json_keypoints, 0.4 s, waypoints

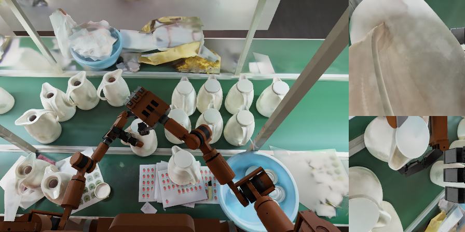R 529 115 261, -4 -10 -99, -100 4 4, 89, tips -132 -40 141, -193 -141 128, -171 -172 123, -145 -197 111. L 519 140 128, -49 -76 -42, 76 -14 -63, 65, tips -124 16 151, -174 141 116, -148 168 117, -114 185 102. Camera 27 -47 1271, 47 2 -88, 1 -100 -2
{"right": {"points": [534.1, 126.6, 380.3, 583.9, 112.9, 258.9, 474.6, 116.8, 263.0], "thumb": [-131.7, -40.1, 141.3], "index": [-193.1, -140.7, 128.2], "middle": [-171.3, -171.6, 123.5], "ring": [-145.4, -197.4, 111.1]}, "left": {"points": [578.4, 231.7, 178.6, 551.9, 134.0, 101.5, 487.0, 146.3, 155.2], "thumb": [-124.0, 15.6, 151.2], "index": [-173.6, 140.8, 116.4], "middle": [-147.5, 168.2, 117.0], "ring": [-113.9, 184.6, 102.1]}}

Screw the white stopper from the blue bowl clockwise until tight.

{"right": {"points": [532.3, 126.6, 385.2, 583.8, 112.8, 264.7, 475.0, 116.5, 267.0], "thumb": [-131.8, -40.6, 140.9], "index": [-193.5, -140.9, 128.0], "middle": [-171.4, -171.7, 123.4], "ring": [-146.2, -197.9, 110.7]}, "left": {"points": [578.3, 231.8, 178.8, 547.9, 134.9, 104.7, 490.7, 145.6, 152.0], "thumb": [-124.1, 15.1, 151.3], "index": [-173.8, 140.9, 116.4], "middle": [-147.6, 168.2, 117.0], "ring": [-114.0, 184.7, 101.9]}}
